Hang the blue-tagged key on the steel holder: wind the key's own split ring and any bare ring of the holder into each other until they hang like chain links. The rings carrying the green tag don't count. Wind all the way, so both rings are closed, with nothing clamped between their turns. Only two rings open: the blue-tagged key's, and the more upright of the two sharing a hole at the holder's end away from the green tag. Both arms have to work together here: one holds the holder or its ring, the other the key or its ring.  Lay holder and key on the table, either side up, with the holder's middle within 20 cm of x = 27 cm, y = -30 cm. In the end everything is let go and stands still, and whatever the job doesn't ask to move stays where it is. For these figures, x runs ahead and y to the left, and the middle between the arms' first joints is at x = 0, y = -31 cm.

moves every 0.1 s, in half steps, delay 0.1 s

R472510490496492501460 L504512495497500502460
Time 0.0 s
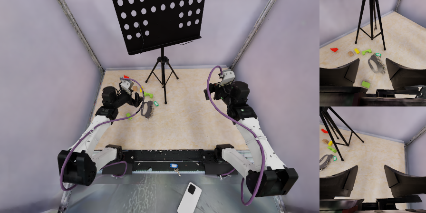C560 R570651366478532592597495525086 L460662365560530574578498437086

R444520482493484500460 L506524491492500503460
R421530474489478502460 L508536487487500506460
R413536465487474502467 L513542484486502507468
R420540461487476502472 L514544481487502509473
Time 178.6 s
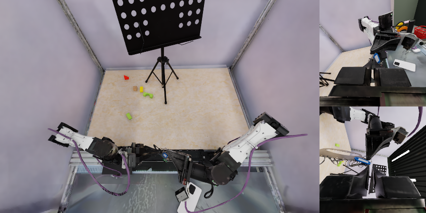C560 R502636273403501526492404474011 L496637275599488499502526403002

hold
hold
hold
hold
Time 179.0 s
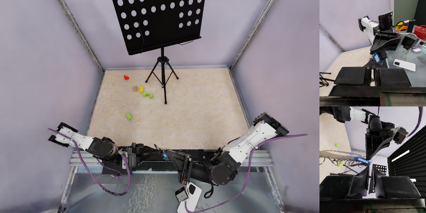C560 R502636273403501526492404474011 L496637275599488499502526404002

hold
hold
hold
hold
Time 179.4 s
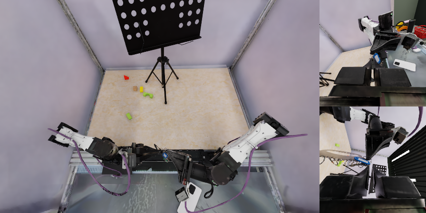C560 R502636273403501526492404474011 L496637275599488499502526404002

hold
hold
hold
hold
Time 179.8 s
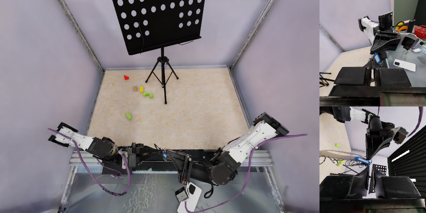C560 R502636273403501526492404474011 L496637275599488499502526404002

hold
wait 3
R500502500
R500504500
R500506500
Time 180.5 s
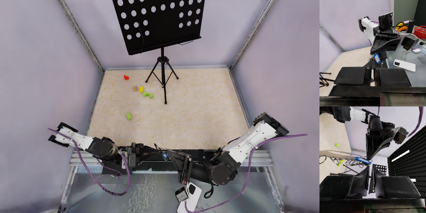C560 R502636273403501526492404474011 L496636275599488499502526404002

R501508502
R501506502
R501508502
R501504502
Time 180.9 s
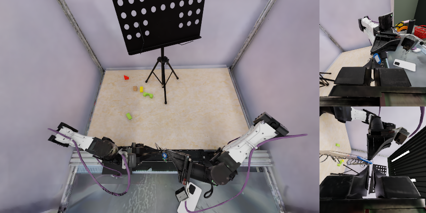C560 R502637273403501526492404473010 L496637275599489499502527404002

hold
hold
hold
hold
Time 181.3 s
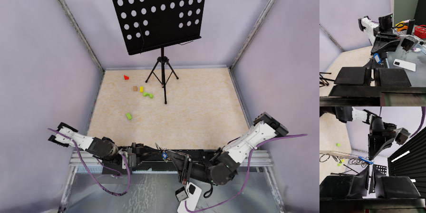C560 R502638273403502526491404473010 L496637275599489499502527404002

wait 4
R500498500
R497498499
R496498501
R496498501
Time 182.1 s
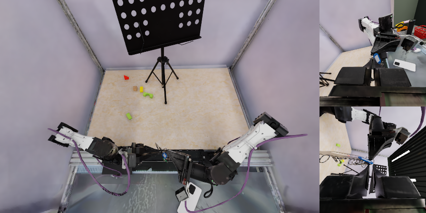C560 R502638273403501526492404474010 L496637275599488499502526404002

R493500500
R493500500
R493498500
R493496497
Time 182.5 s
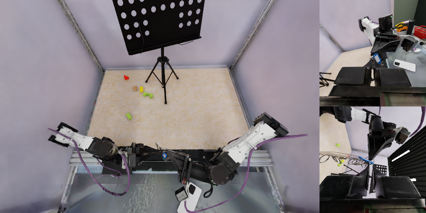C560 R502638273403501526492404474010 L496636275599488499502526404002

R493494497
R493492497
R493492497
R493492497
R493492497
R493492497
R493492497
R493492497
R496492498
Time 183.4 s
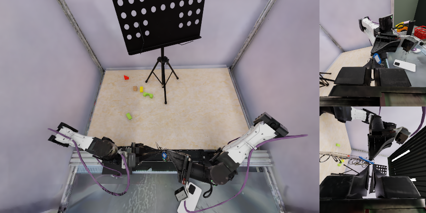C560 R501637273404501526492404474010 L496636275599487499502526403002

R498494497 L502504499
R498496497 L502508499
R498498497 L502508499
R498498497 L502508499
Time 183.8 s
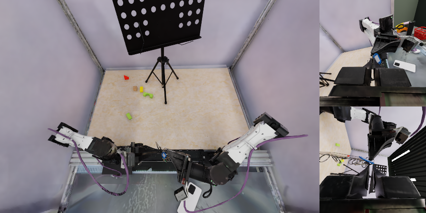C560 R501637273404501527492404474010 L496636275599487499502526403002

R498498497 L502508499
R498498497 L502508499
R499498496 L502508499
L502508499
L502508499
L502508499
L502508499
R498498497500498500510 L502508499
R499498498500498500510 L502508499
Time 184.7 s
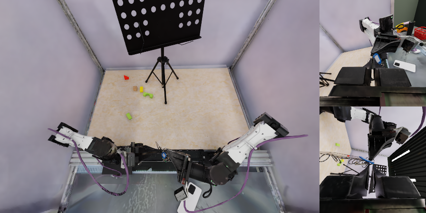C560 R501637273404501527492404474012 L496636275599487499503526403002

R499500498500498500507 L502506499
R499506498 L502506499
R499508498 L502506499
R499508498 L502506499
R501502497501496502500 L503502498502502499499
R501498497501494504500 L503498498502502496499
R503492498501492509500 L504492499502504492499
R503486498501490512500 L505488497502506489499
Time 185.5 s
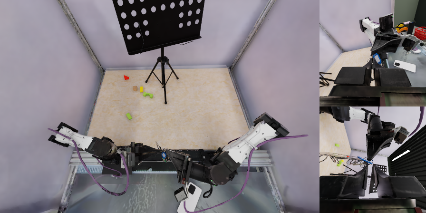C560 R501635273403500526493404475020 L496635275599487499503526403002

R503484498503490515500 L507484495501506484499
R502482496504490517500 L507482495501508484499
R504480495505488518500 L508482494502508482499
R504478495505488518500 L508480494503510483499
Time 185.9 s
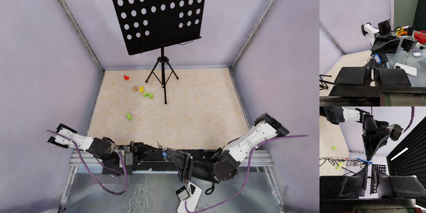C560 R502632273403493522501403477020 L497632275598480498504526403002

R507476495506488520500 L508482494503508483499
R509476499506490520500 L507478493502510482499
R508478497506490520500 L509480492502510482499
R508482497507490517500 L510482493503510483499
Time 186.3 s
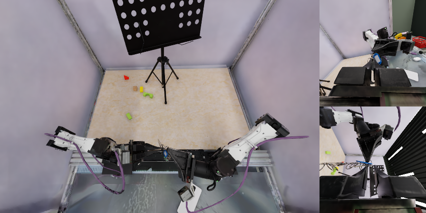C560 R502627273403482516514404477020 L497628276595469496504525403002

R506484498507490517500 L509486492503510483499
R507486500506492515500 L509490492503508486499
R507490500507492514500 L509494492502508489499
R507494500506494513500 L512496492502508492499
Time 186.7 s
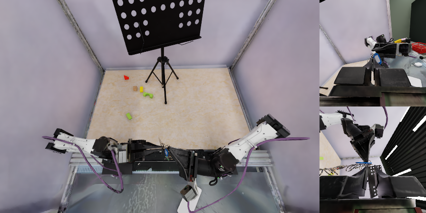C560 R503622273404472511525406478020 L498623276592460494505526404002

R507498503507496510500 L511502495503508493499
R505504504505498507500 L511506495502508496499
R502512503 L508514494500506500499
R501518504505502497500 L509520496499506506499
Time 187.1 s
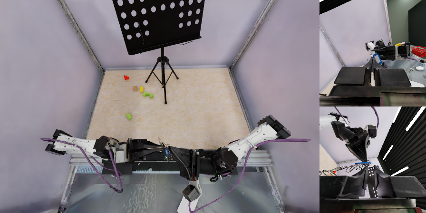C560 R504618272407464506534408479020 L498619275588453491505528404002

R499524506504506495500 L509524496497504507499
R500526507505506494500 L509526499497502509499
R500526510504508492500 L510528500497502509499
R500528510504508492500 L510528500497502509499
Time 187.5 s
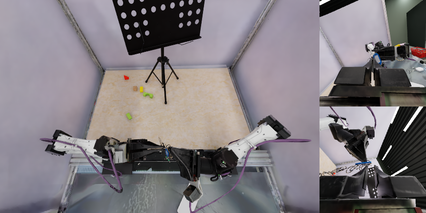C560 R504618271407463504536409479020 L498619275587452489504528404002

R500526510504508492500 L509526499497502509499
R497520509503508493500 L507522500498500508499
R497516509501508494500 L507518500498500508499
R497512509499508496500 L506516498500500507499
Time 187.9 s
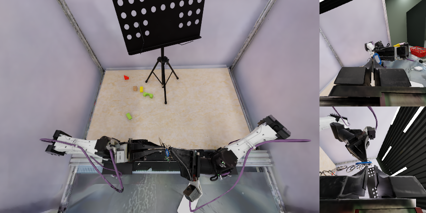C560 R505619272407463505535409477020 L499620275588453490503527404002

R496510508499506496500 L506514498500500507499
R496508505499504496500 L505512497
R497508502 L504512495
R497506502 L504510495
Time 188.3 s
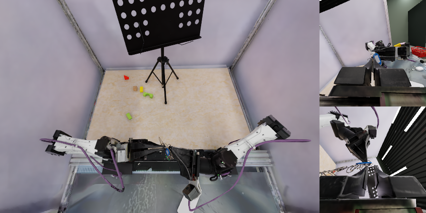C560 R505620273407464507534409477019 L499621276588454492504526404002

R496506501 L504510495
R497506499 L504510495
R497506499 L504510495
R497506499 L504510492502504503499
R497506499 L504510492502504503499
R497506499 L503510491502504503499
R497506499 L503510491502504503499
R497506499 L504510492502504503499
R497506499 L503510493
R496504501501500497490 L503510493
R494502502501500497490 L503510491502504503499
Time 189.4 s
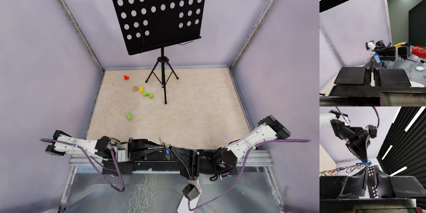C560 R505620273407465507533409477018 L499621276588454492505526404002

R492500503501500497493 L504508492502504503499
R494492502 L503508493
R494492502 L503508493
R494492499 L504508492502504503499
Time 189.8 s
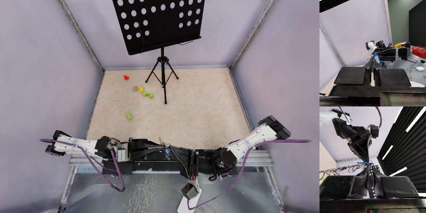C560 R504621274406466508531408476009 L499621276588454492505526404002

R493492497 L503510491502504503499
R493492497 L503508491502504503499
R493492497 L503510491502504503499
R493492497 L503510491502506503499
R493492497 L503510491502506503499
R493492497 L503510491502506503499
R495492496 L504510488501506504499
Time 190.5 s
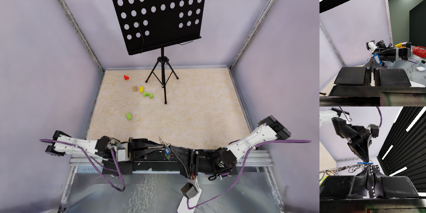C560 R504621274406466509531408475009 L499621277588453493506526404002

R494492495 L504510488501506504499
R494492495 L504510488502506506499
R494492495 L504510488503506505499
R494492495 L504508488502506503499
R494492495 L504508488502506503499
R494492495 L504510488502506503499
R494490495 L504510488502506506499
R493488493 L504508488502506503499
R491486494 L504510488502506506499
R490482492 L504508488503506505499
R490482492 L504510488503506505499
R490482492 L504510488502506506499
R490482492 L504510488502506506499
R490482492 L504510488503506505499
R491482494 L504508488502506503499
R491482494 L504508488501506504499
R490482492 L504510488503506505499
R490482492 L504508488503506505499
R490482492 L504510488502506506499
R490484492 L504510488502506506499
R491484494 L504510488502506506499
R490482492 L504510488502506506499
R490482492 L504510488502506506499
R490482492 L504510488502506506499
R490484492 L504510488503506505499
R494490495497496499500 L504510488503506505499
R496498498496498498500 L504510488502506506499
R496500498 L504510488502506506499
R498498497495500493500 L504510488502506506499
R498494497496500491500 L504510488502506506499
R498492497496504481500 L504508488503506505499
R495488496498506472500 L504506488502506503499
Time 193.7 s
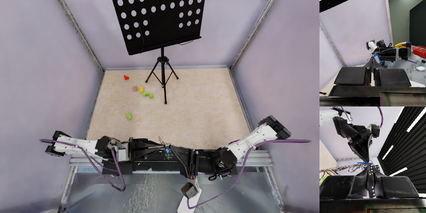C560 R504622274405469509528407474009 L499622277589454493506526404002

R496486498496508466500 L501504487502506503499
R496486498498508465500 L503506486502506503499
R499488498497508463500 L504508488503506505499
R499488498498506465500 L504510488502506506499
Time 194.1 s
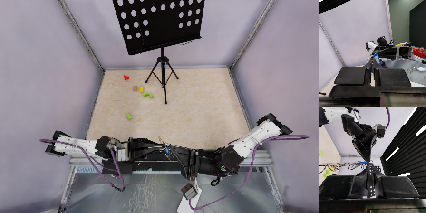C560 R504621274402486515510404472009 L499621277588453493506526404002

R499490498496506466500 L505512487502506506499
R499488498497506468500 L505512487502506506499
R501488497495504479500 L505512487502506506499
R501486497495502489500 L504512488502506506499
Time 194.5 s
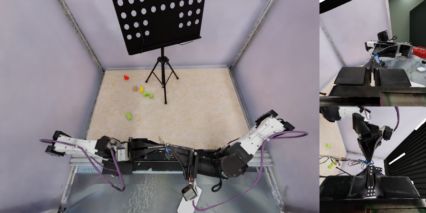C560 R503621274402503518491405470010 L499621277588453493506526404002

R502486496493500497500 L505512487502506506499
R501484494492500503500 L503510486503506505499
R500478493492498506500 L503506486502508503499
R498474494490498507500 L501502484503508501499
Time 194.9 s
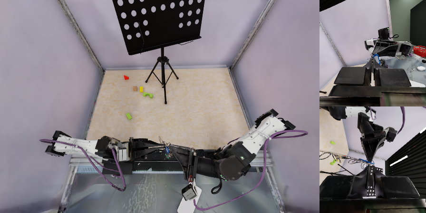C560 R504623275402507520487406469010 L499622277589455494506526404002

R498474494491498508500 L501500484503508501499
R498472494490498510500 L500500486503508501499
R498470494490498510500 L500498486503508501499
R498470494490498510500 L500498486503508501499
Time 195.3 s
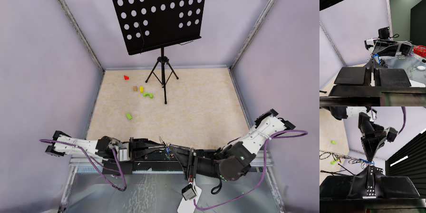C560 R504623275402508520486406469010 L499623277589456494506526404002

R497470492490496510500 L500498486503508501499
R497470492490496510500 L499498484503508501499
R497470492490496510500 L499498484503508501499
R497470492490496510500 L499498484503508501499
R497470492490496510500 L499498484503508501499
R499466491490496510500 L499498484503508501499
R500462490490496510500 L499496484503508501499
R500462490491496511500 L499496484502508499499
R500460490489496512500 L499496484502508499499
R500460490489496512500 L499496484502508499499
R502460492489496512500 L499496484502508499499
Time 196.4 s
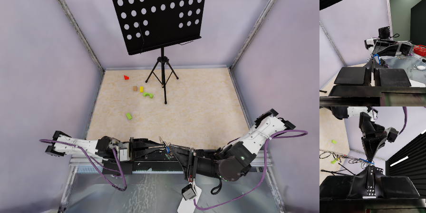C560 R504623275403509520485406469010 L499623277589456494506526404002

R500460493489496512500 L499496484502508499499
R500460493489498512500 L499496484502508499499
R500460493489496512500 L499496484502508499499
R500462493489496512500 L499496484503508501499
R501464494489496512500 L501498484503508501499
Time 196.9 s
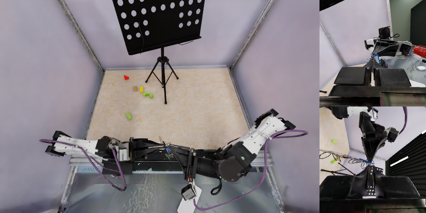C560 R504623275403510521484406469010 L499622277589455494506526404002

R503464493489496512500 L501500484503508501499
R502466492489496512500 L501500484503508501499
R503464493489496512500 L500500483503508501499
R501466494489496512500 L500500486503508501499
R502470499491498511500 L502502489501506502499
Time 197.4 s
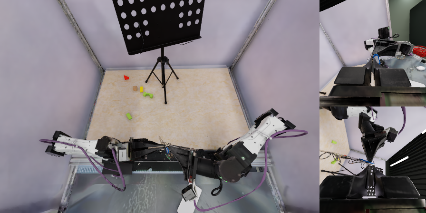C560 R504622274402509520485406470010 L499622276588454492505526404002

R503474501492500510500 L502506492
R504478502494500509500 L504508495
R502480503496502508500 L503508498
R502484506496502508500 L504506499
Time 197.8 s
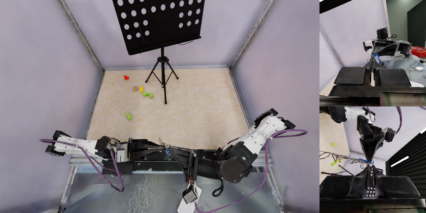C560 R503621273402508518487405472010 L498621275588453490503527404002

R502488503497502507500 L504508502
R502490503 L504508502
R502494503 L504510502
L505510504499498506499
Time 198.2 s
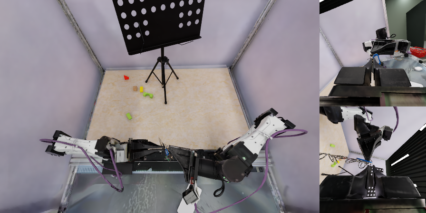C560 R504617273402503518493403476010 L500624274590457487499527404002

R498516501507500493500 L496488512499494496499
R497532499511500488500 L479452519498490479499
R497534499511500485500 L476438521496490473499
R497534499510500486500 L475438520496490473499
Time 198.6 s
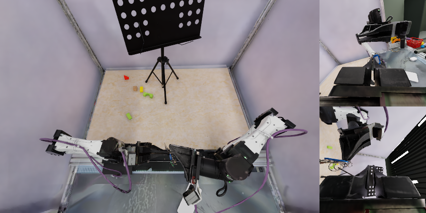C560 R504615273402501518495403477010 L502630273593467485495528404002

R497532499508500487500 L481444518497490475499
R497526499506500491500 L486454515498492479499
R499520498505500494500 L491464511499494484499
R499514498 L493474507502496489499
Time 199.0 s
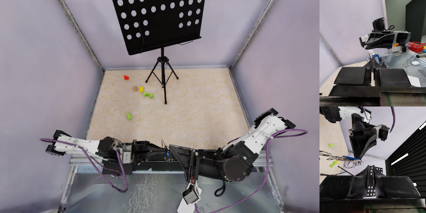C560 R504618273402505518490404473010 L501625274591460489500526404002

R500506500 L497484502503498493499
L497492499
L499496498
L499496498
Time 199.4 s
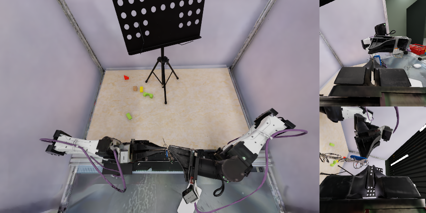C560 R504619273402506518489405472010 L500623275589457489502527404002

hold
hold
hold
hold
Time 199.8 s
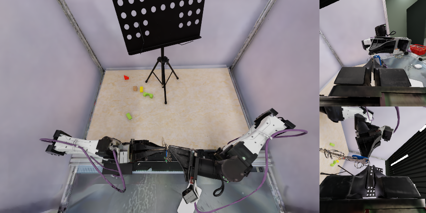C560 R503619273402506518489405472010 L500623275589456489502527404002

R500496500
hold
hold
hold
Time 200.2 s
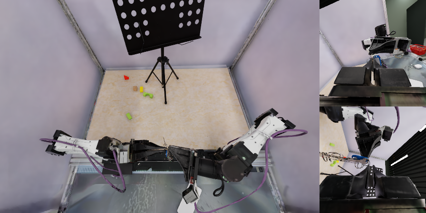C560 R503619273402506518489405472010 L500623275589456489502527404002

hold
hold
hold
hold
